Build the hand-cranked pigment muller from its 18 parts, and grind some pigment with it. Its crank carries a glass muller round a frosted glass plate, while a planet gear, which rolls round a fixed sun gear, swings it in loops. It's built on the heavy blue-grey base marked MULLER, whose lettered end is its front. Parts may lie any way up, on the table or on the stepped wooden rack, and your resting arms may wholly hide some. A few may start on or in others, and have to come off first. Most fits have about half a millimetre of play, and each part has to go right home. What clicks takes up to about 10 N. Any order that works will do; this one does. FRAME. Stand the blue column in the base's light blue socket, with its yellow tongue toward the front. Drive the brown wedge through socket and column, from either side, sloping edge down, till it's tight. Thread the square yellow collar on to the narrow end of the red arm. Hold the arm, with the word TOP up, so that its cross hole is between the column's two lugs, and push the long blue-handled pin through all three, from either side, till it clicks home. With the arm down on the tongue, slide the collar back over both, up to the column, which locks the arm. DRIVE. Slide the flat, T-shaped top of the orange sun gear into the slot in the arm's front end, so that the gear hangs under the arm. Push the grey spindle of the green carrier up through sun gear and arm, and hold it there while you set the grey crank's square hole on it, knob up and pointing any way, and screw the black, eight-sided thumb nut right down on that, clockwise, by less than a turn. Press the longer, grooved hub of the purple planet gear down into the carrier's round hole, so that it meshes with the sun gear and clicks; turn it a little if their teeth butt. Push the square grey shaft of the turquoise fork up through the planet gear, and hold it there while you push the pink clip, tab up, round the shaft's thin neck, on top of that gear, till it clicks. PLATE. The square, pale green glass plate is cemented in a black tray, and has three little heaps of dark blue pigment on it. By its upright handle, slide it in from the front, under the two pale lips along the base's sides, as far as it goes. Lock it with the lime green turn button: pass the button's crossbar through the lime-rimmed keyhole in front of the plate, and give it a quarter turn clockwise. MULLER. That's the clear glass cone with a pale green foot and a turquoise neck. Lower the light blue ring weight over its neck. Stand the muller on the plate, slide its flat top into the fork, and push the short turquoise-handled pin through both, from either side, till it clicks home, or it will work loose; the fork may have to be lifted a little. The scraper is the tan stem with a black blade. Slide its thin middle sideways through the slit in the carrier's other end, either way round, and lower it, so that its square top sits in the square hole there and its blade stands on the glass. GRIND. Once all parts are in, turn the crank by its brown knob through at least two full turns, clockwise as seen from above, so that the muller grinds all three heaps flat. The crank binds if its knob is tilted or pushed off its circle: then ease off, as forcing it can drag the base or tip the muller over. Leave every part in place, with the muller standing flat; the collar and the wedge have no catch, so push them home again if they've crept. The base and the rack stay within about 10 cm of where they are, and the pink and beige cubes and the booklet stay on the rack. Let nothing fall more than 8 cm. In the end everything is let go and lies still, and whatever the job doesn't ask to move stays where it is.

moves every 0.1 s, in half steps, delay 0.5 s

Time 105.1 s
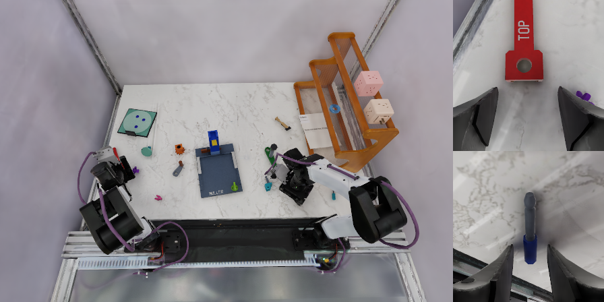C561 R570740326500600499561501579034 L387733358464552578591500542063

R503500499498500499489
R501500498498500499489
hold
hold
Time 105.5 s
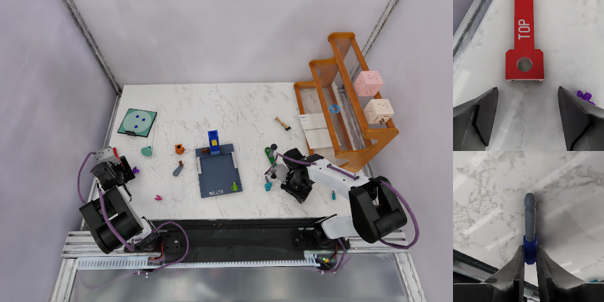C561 R570740326500600499561501579011 L387734357464552577591500542063

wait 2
R501486498
R501472498
R493456507
R482444519502502501490
R459440542505506503490
R441446554502508504490
R449462542501508503490
R446466543501510503490
R443464543501512503490
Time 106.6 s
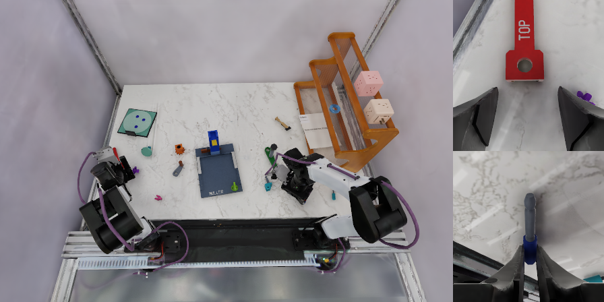C561 R570737326501600497561502579011 L387734358464552577591500542063

R434458554501512506490
R425462562503516507490
R426466558501518506490
R426470554501520506490
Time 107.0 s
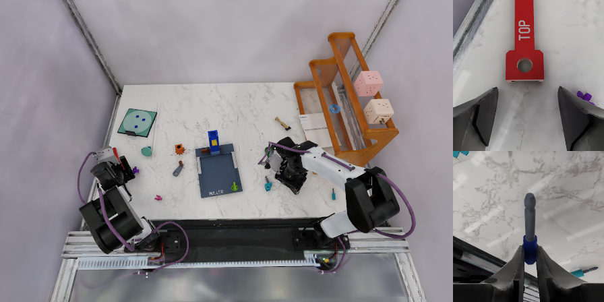C561 R563732333500600498561501579011 L387734358464552577591500542063

R424482554501524506490
R424490554501528506490
R425496555502530504490
R425504555504532505490
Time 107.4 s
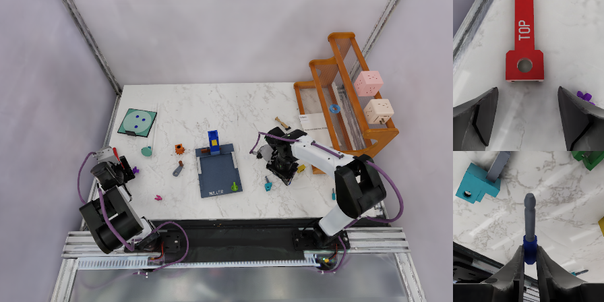C561 R553728343500600498565501576011 L387734358464552577591500542063

R429506553507534505490
R437506549507532505490
R450498536507526505490
R458500532507522505490
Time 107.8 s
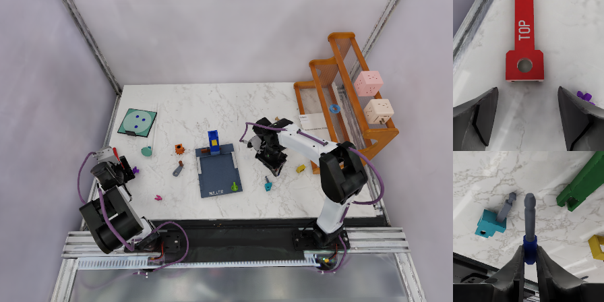C561 R543729352500600498572502569011 L387734358464552577591500542063

R463500528507518505490
R462502530508516506490
R463502528509514504490
R467496526509512504490
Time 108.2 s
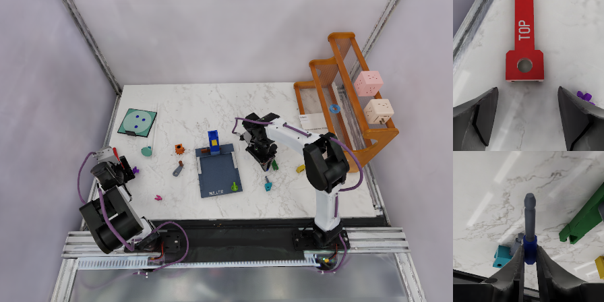C561 R535733359500600498580502560011 L387734358464552577591500542063

R470496526509508504490
R476498525511506505490
R481502521509506504490
R483504517509504504490
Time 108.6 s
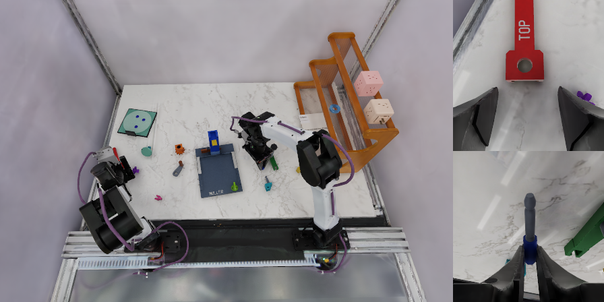C561 R533736361500600497584502554011 L387734358464552577591500542063

R485502514508504503490
R486500513508504503490
R489498509506504502490
R490496508506504502490
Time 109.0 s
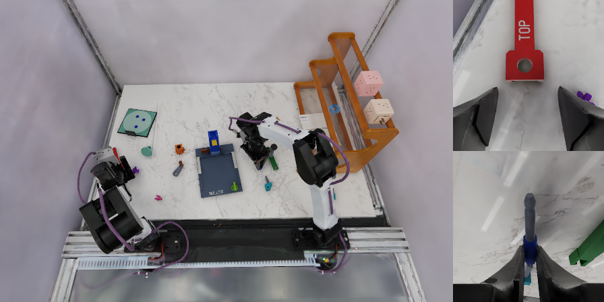C561 R531738362499600498585502552011 L387734358464552577591500542063

R491496506
R492496504
R492496504
R495496504
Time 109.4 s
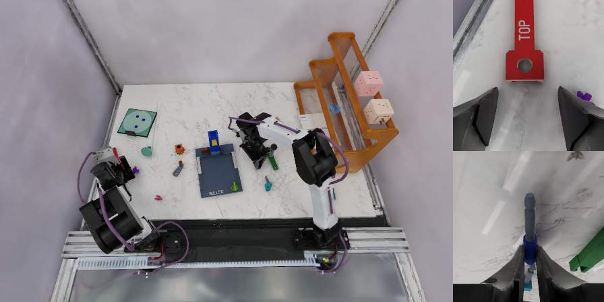C561 R530738363498600499585502552011 L387734358464552577591500542063

R498496503
R499496502
R499496502
R500496500
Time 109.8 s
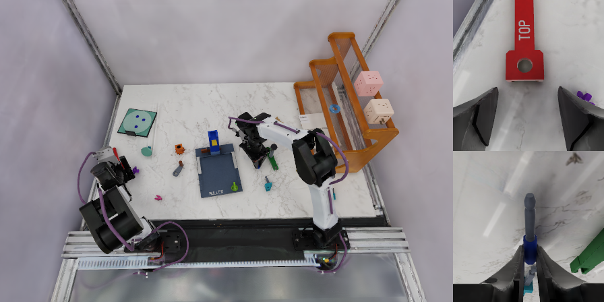C561 R529739364498600501586501551011 L387734358464552577591500542063

R500496500
R500496500
R500496500
R500496500
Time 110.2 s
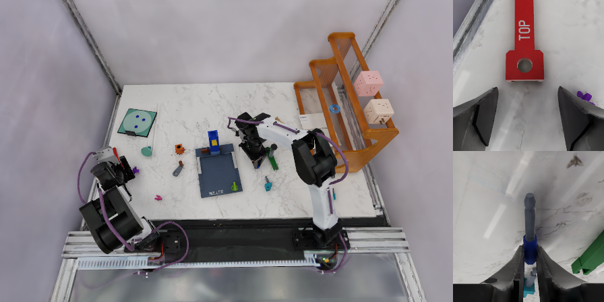C561 R529738364498600502586501550011 L387734358464552577591500542063

R500496500
R500496500
R500496500
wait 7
R500502500
R498506499
R498512499501498503490
R497516498
R496512499
R495506504
R495504504
R494504501
R494504501
R497504501
R497504501
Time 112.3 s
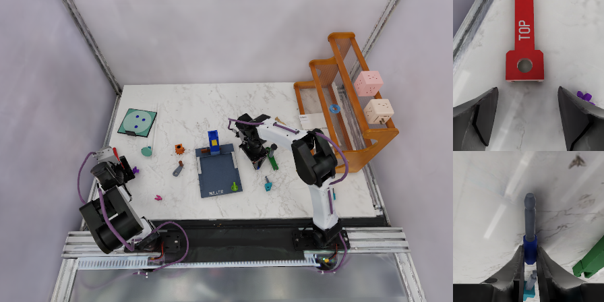C561 R529740364498600502586501550011 L387734358464552577591500542063

R498504499
R498504499
R501504498
hold
hold
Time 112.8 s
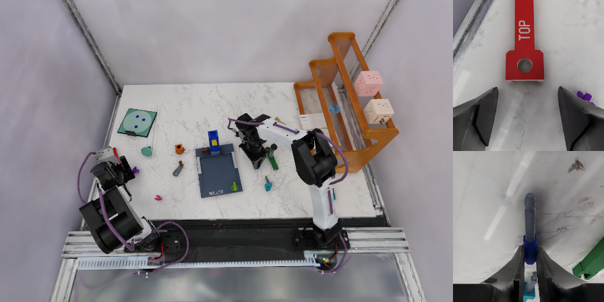C561 R529740364498600503586501550011 L387734358464552577591500542063

hold
R499502497500500500514
R499502497500500500514
R500502500500500500513
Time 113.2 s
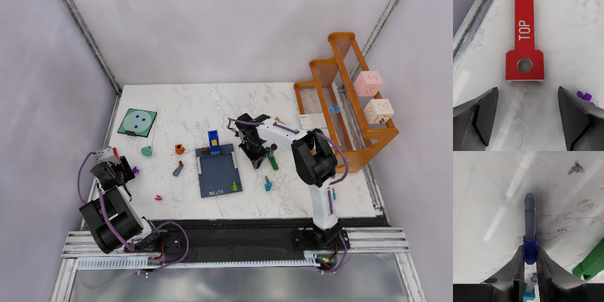C561 R529740364497600503586501551011 L387734358464552577591500542063

R502502501
hold
hold
hold
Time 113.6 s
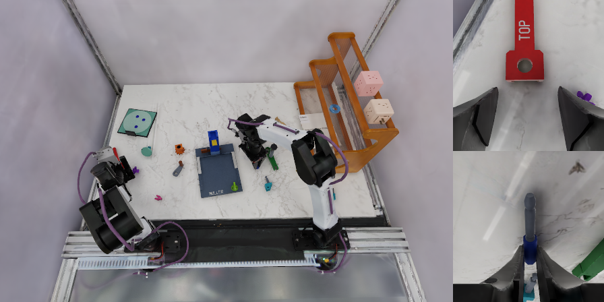C561 R528740364497600502586502551023 L387734358464552577591500542063

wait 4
L497504508
L491508516500498500500
L487512522
L485506526
L484500523505496503500
L487496522507498505500
L492496519505498503500
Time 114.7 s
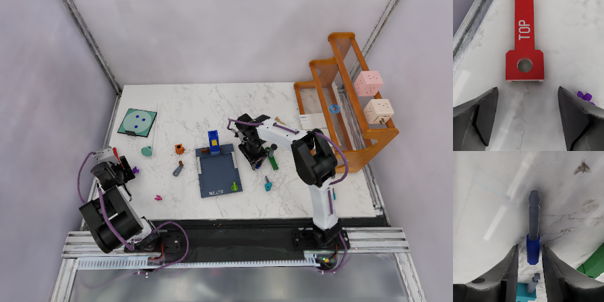C561 R528740364496600502586502551024 L387735358464553577591499542063

L494498520
L495502518
L496504519
L501506513
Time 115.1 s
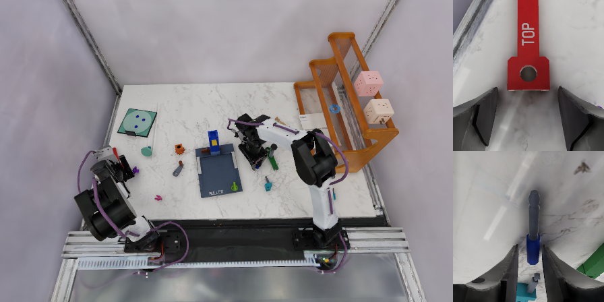C561 R528740364496600502586502551024 L384737360463553576590500543063

L504506508
L508506503
L509506501
L509506501
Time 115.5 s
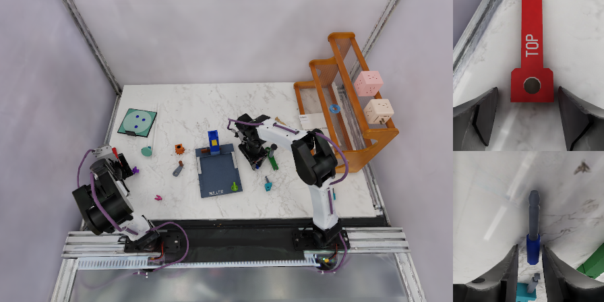C561 R528740364496600502586502551024 L382737363462552577590501544063

L509506501
L509506501
L506506499
L504506498
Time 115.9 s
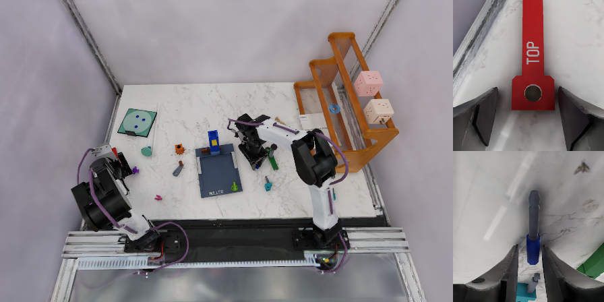C561 R528740364496600502586502551024 L382737364462551577590501544063

L502506497
L502504497
L502504497
L502504497
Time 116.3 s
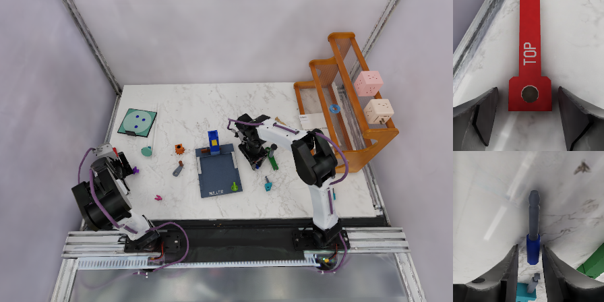C561 R528740364496600502586502551024 L382737364462551577590501544063

L502504497
L502504497
L502504497
L502504497
L502504497
L502504497
L502504497
L502504497
L502504497
L502504497
L502504497
L502504497
L502504497498500499460
L502504497498500499460
L502504497498500499460
L499504497498500499460
L499504497498500499460
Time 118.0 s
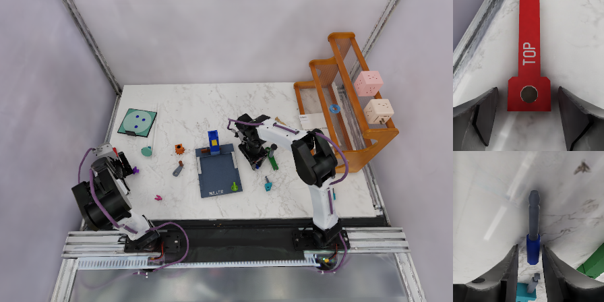C561 R528740364496600502586502551024 L382737364462551577590500544063

L499504497498500499460
L501504496
L501504498
L501504498
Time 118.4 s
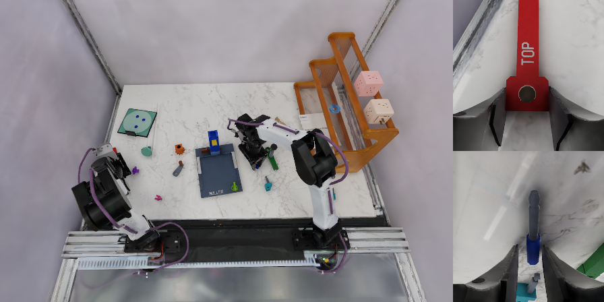C561 R528740364496600502586502551024 L382737364462551577590500544041

L499504497
L499504497
L501504498
L501504498
L501504498
R503486499 L501490498
R503474499 L499476497
R505450493501498498529 L499466497
R506424487501496498529 L498456499
R508400474504488498520 L494458508505500503490
R505384465508480498500 L491460513510500507490
R501390464510478500500 L486464520512500508490
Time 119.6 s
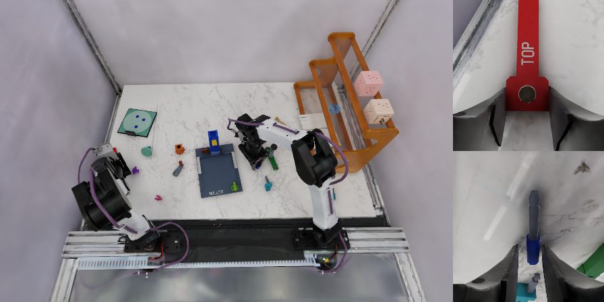C561 R528740364497600502586502551024 L383737364463552577590500544041

R523404463508478498500 L485464519513500509490
R551424465505482496500 L484464520513500509490
R565442470502484494500 L485464519513500509490
R581468478499492494500 L486464520513500509490
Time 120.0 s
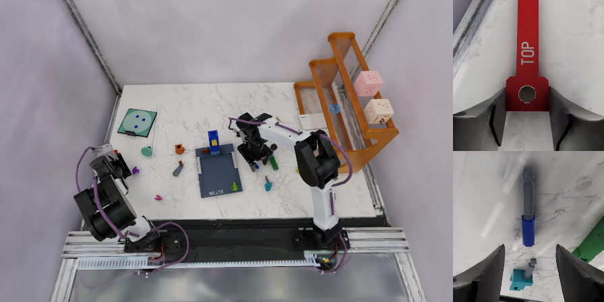C561 R531733361499600503584499553052 L385736361465557574590499544041

R588488496 L486464520513500509490
R593504503495502497500 L486468520512500508490
R590508511499504502500 L489474516510500507490
R582508515504504505500 L492482512508500506490
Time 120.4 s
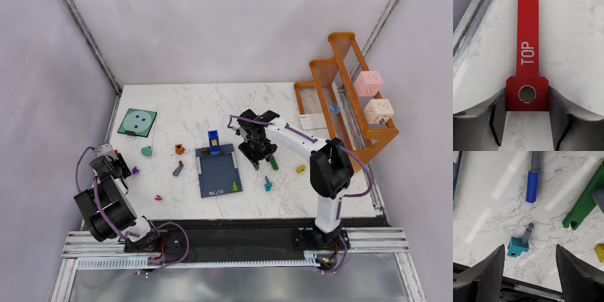C561 R534721356499600509579496562052 L385736361465557574590499544041

R577508515506504509500 L495490507505500503490
R573510514513506514500 L498496503
R565514516515506517500
R554514513516506519500
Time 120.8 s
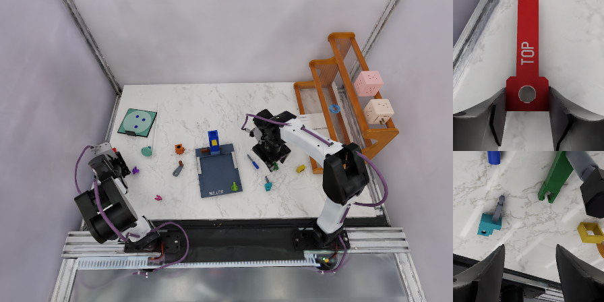C561 R549722356502600506580495560052 L383733363464554576590499544041

R532506517514502519500 L501504498
R518504520515502520500 L502504497
R512504518514502519500 L502504497
R511504512512502518500 L502504497
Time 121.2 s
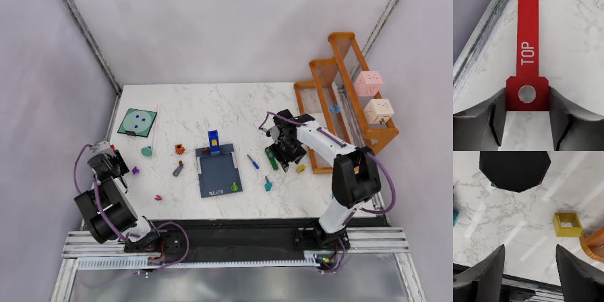C561 R564726356502600509584494554052 L383731364463551577590500544041

R509500511513502516500 L502504497
R504498512511500515500 L502504497
R498494513510500514500 L502504497
R497494515508500513500 L501504496
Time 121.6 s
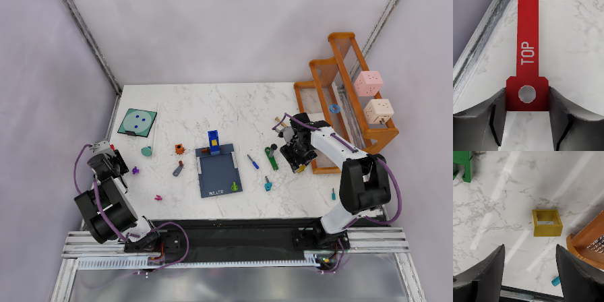C561 R571728356497599514586496550052 L383731364463551577590500544041

R499496512508500513500 L502504497
R502498508507502515500 L502504497
R503496507507502515500 L502504497
R496492509508500513500 L501504496
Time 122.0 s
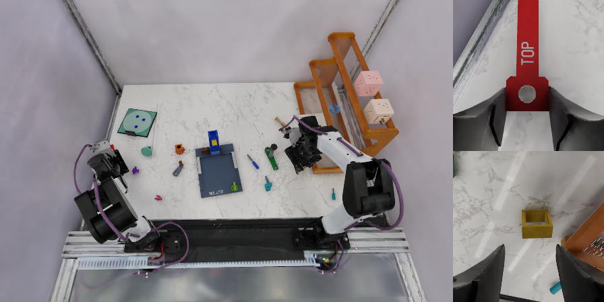C561 R574730356494598518588497548052 L383731364463551577590500544041

R489490512506498512500 L502504497
R486488510506496509500 L502504497
R486488510503496509500 L502506497
R487488508503496509500 L501506498
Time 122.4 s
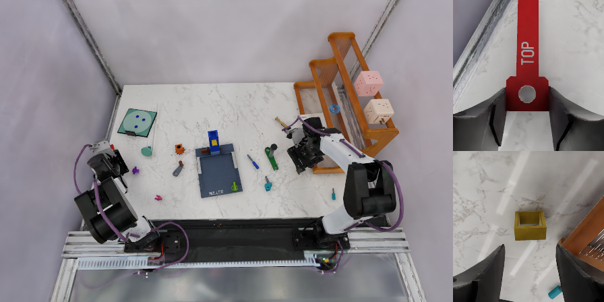C561 R576731356492598519589498546052 L383731364462551577590500544041

R487488508503498509500 L501504498
R489488509504498508500 L501504498
R493490510504500505500 L501504498
R496490509
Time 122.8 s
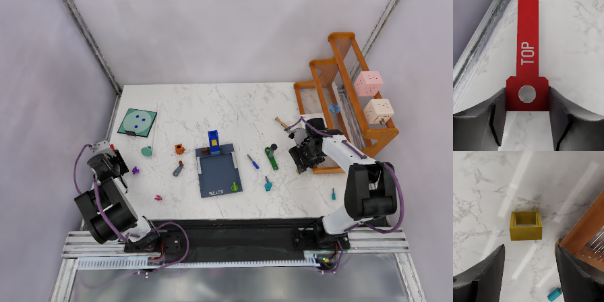C561 R577731357491597521589498546052 L383731364463551577590500544041

R499492509
R500492507
R502494508
R501496506
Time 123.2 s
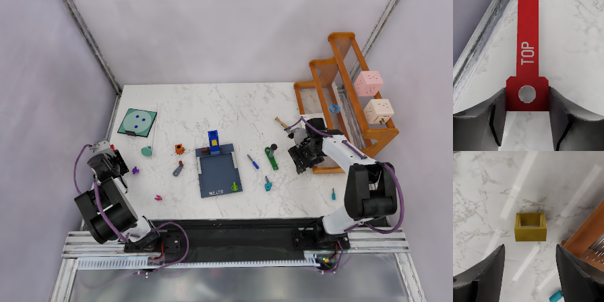C561 R575731357488597521588501547052 L383731364463551577590500544041

hold
hold
hold
hold
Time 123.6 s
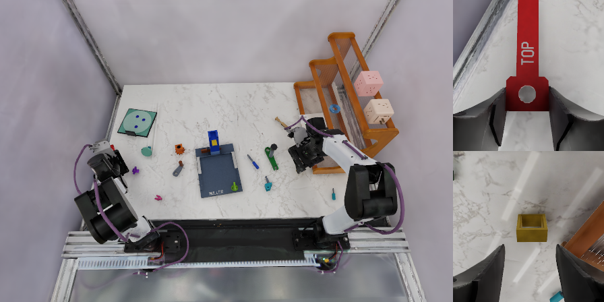C561 R575730357487597522588501547052 L383731364463551577590500544041

R500510500
R499520502
R499530504
R498538503
R498544499
R498550492494500498500
R499546487491500499500
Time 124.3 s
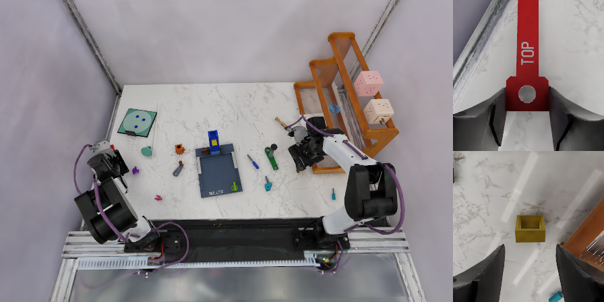C561 R575730358487597523588501547052 L383731364463551577590500544041

R499544484491500499500
R499544487491500499500
R497546486492500497500
R498542482491500499500
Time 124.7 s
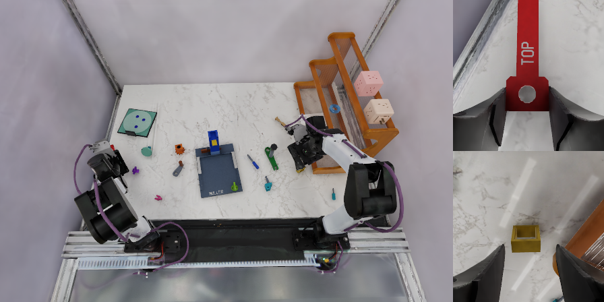C561 R575731361487596526588500547052 L383731364463551577590500544041

R499538480491500499500
R499532480491500499500
R499530480491500499500
R500530478490500498500
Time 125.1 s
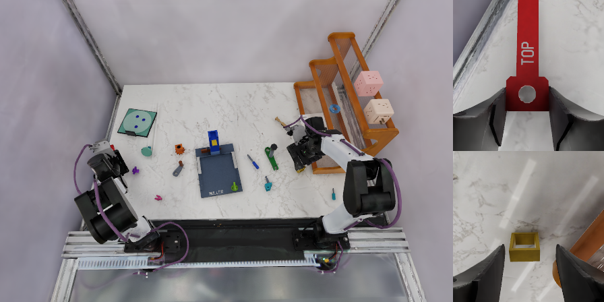C561 R575734362487596526588500547052 L383731364463551577590500544041

R502530477490500498500
R500528478490500498500
R500516486494500498500
R499506497
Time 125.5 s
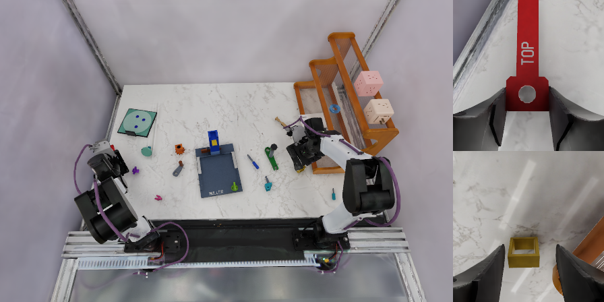C561 R575735363487595527588499547052 L383731364463552577590500544041

R499500502
hold
R498498499501500498460
R500498500500500500460
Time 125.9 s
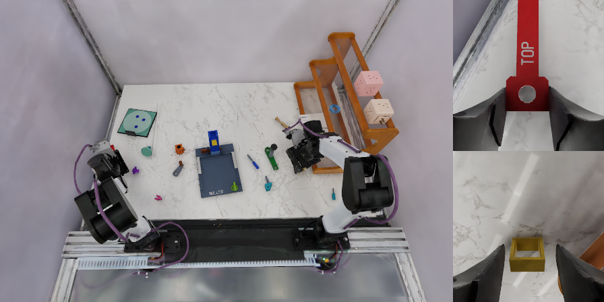C561 R575739359487597522588501547052 L383731364463552577590500544041

R501500498500500500460
R500498500500500500470
R500498500500500500470
R500498500500500500470
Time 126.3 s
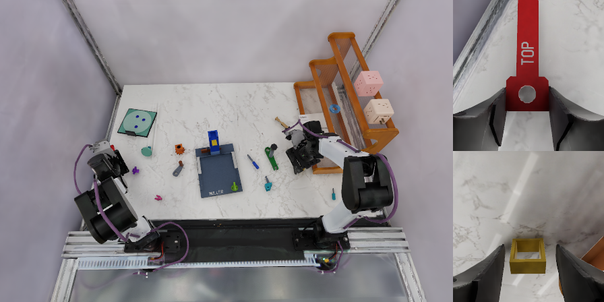C561 R575739360488597522588501547041 L383731364463552577590500544041

hold
hold
hold
hold
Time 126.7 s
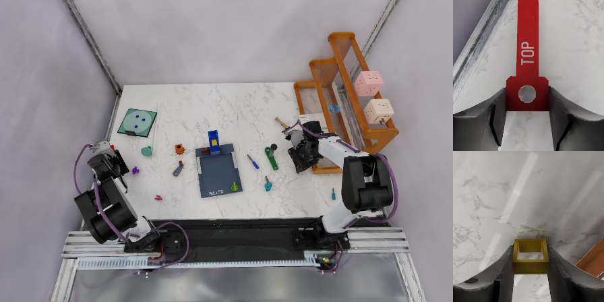C561 R575739360488597522588500547030 L383731364463552577590500544041

R500484500 L512490494502504501490
R500470500 L524482487504508501490
R490456498499502504490 L544464475510514500490
R477444498502504508490 L559442471516522501490
R474446506505504511490 L555446480514522500490
R456452504506506516490 L564452478513526499490
R444460500503510524490 L572466474508528496490
R431460498502512528490 L587468463506532492490
R443464502503510524490 L570474473505526493490
R436460502503510527490 L573480473502528490490
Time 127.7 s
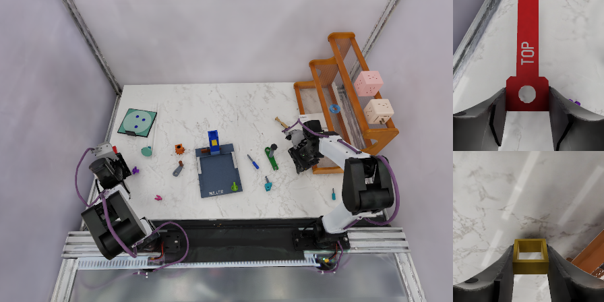C561 R573735358487597521589502546030 L389724359466546582592499539041

R427458500503512531490 L582494469499528487490
R412454500505514535490 L596492460499532484490
R429458504506512531490 L580490468501528488490
R427458507506514533490 L585492472497530486490
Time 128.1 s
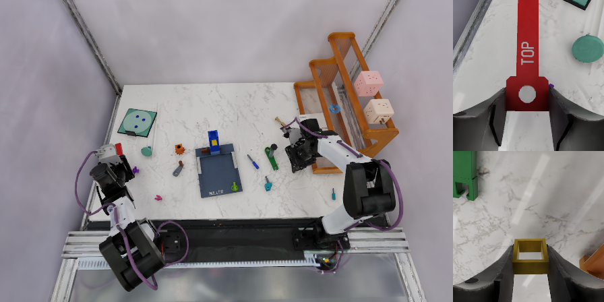C561 R567732357480596521590509543030 L397716356473539588595498530041

R425460509506514533490 L594504470493532483490
R412458507505516538490 L607498465492534480490
R428464506507512532490 L587490473496528485490
R427464507506514533490 L585484472497526483490
